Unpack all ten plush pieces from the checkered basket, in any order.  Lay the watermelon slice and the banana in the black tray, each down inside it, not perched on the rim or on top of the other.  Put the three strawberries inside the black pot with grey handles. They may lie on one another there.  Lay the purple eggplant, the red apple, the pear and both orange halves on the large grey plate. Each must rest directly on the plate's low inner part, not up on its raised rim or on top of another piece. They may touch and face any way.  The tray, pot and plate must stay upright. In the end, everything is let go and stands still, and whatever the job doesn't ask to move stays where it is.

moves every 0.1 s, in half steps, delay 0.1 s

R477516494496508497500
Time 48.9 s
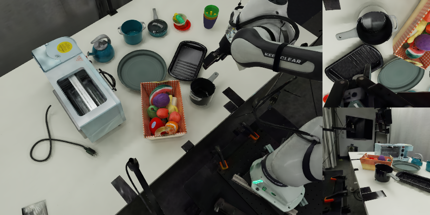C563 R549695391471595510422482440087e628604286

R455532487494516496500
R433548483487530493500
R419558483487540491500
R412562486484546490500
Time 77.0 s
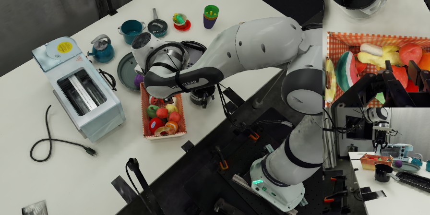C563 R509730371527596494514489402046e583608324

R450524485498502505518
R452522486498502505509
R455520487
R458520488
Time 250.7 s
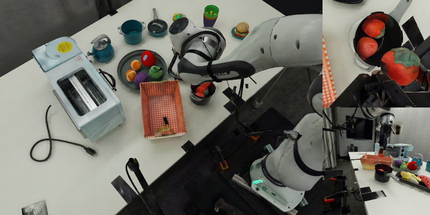C563 R547724389537593501593463505045e597602316

R497502515
R497502513
R498502505
hold
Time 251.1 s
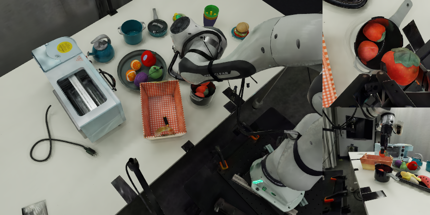C563 R547724392535593503593464504045e597602316

hold
hold
hold
hold
hold
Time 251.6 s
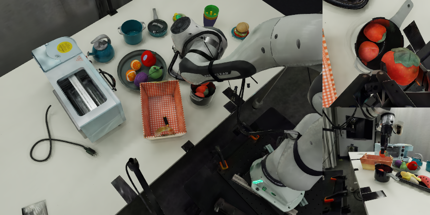C563 R547724391535594503593465505045e597602316

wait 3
R510528502
R521556503
R520554503
R522564504498502496490
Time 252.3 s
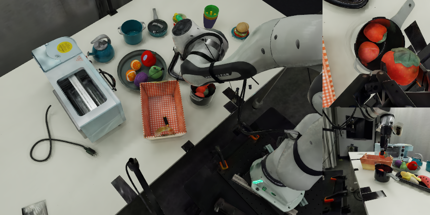C563 R549729391535594503594465505045e597603316

R520564508
R517566512
R513552512
R511546512
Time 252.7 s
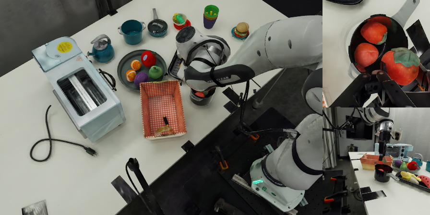C563 R552737391535594502593465506045e595603318

R509540513
R509538513
R511536512
R510534511
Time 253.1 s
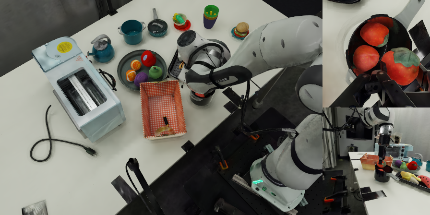C563 R553740391535594502593465506045e593604320

R510532511
R508532512
R508530512
R508526512
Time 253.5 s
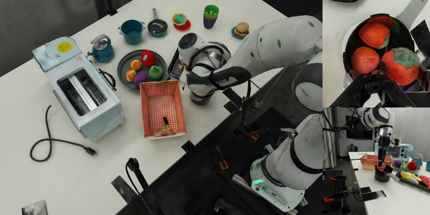C563 R554743391535594502593465506045e592604321

R505520511
R504516512
R504514512
R502512513
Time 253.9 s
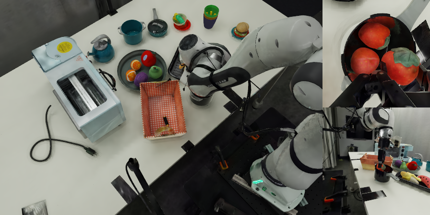C563 R555744391535594502593465506045e592605322

R503512510
R500512509
R497508508
R494504505
R494500505
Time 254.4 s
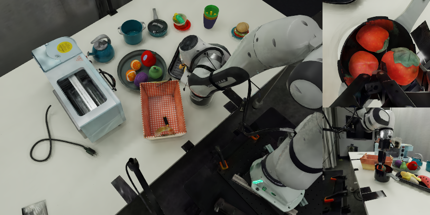C563 R555746392536593502593464504045e590605323

R495496503
R496496502
hold
R504498498
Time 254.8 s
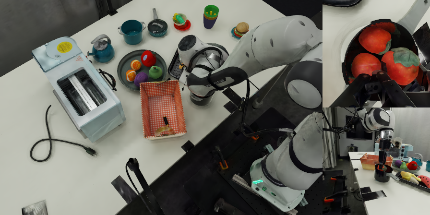C563 R554746393536593503593464504045e590606323

R504498498
R503498496
R503498496
R503498496
R503498496
R503498496
R503498496
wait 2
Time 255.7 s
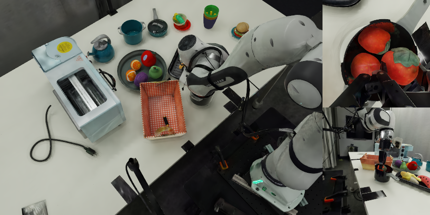C563 R555746392536593502593464504045e590606323

hold
hold
R499498498500500500514
R500498500500500500513
R500498500500500500513
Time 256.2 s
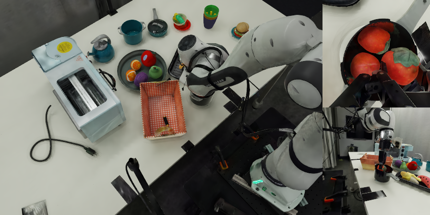C563 R555746392536593502593464504050e590606323

R500498500500500500507
hold
hold
hold
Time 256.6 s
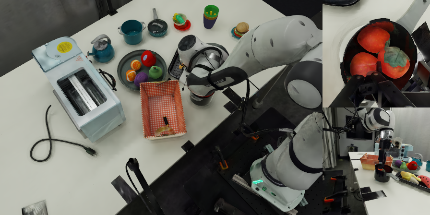C563 R555746392536593502593464504057e590605323

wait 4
R487462497
R473426496
R474394489
R477376478
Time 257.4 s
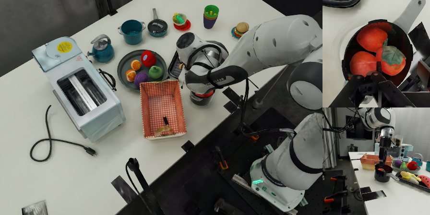C563 R553739393538592503592462504057e593604320

R493372465
R507374456496500506500
R514378452496500506500
R517382449495500507500
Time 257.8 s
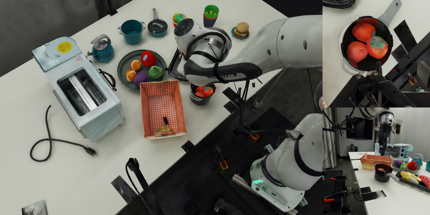C563 R554716389539592504592461503057e604601311

R509420460495498507500
R500458469495498507500
R494492479494498505500
R493512481493500504500
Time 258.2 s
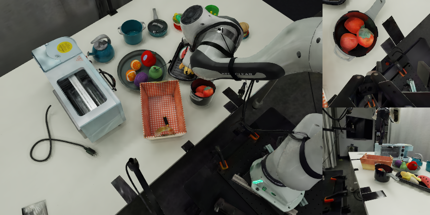C563 R556706387538593505593462503057e610600305

R492518484493500504500
R490518485493500504500
R490514489493498504500
R492510497
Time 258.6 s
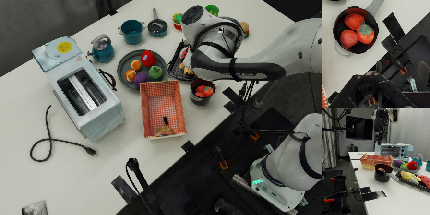C563 R555708384537593502593463504057e611600305

R494506501
R496504505
R496502506
R495502507
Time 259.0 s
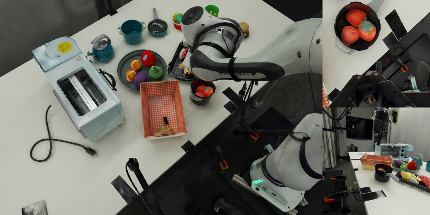C563 R555709384536593501593463505057e610600305

R496500506
R498500505
R500500504
R500498504
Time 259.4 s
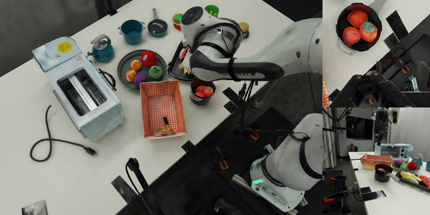C563 R555709384536593502593464505057e610600306

hold
hold
hold
hold
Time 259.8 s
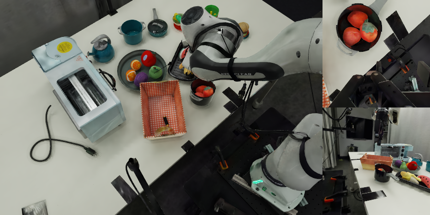C563 R555709384536593502593464505057e610600306

hold
hold
hold
hold
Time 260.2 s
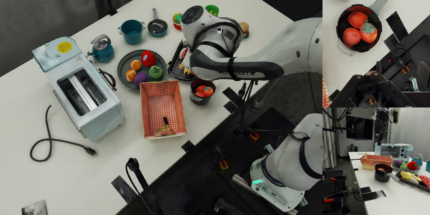C563 R555709385536593502593464505057e610600306

hold
hold
hold
hold
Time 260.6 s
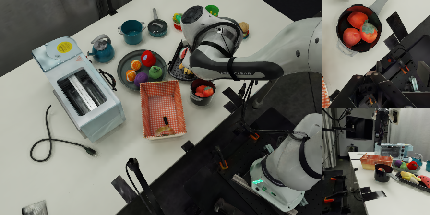C563 R555709385536593502593464505057e610600306

done
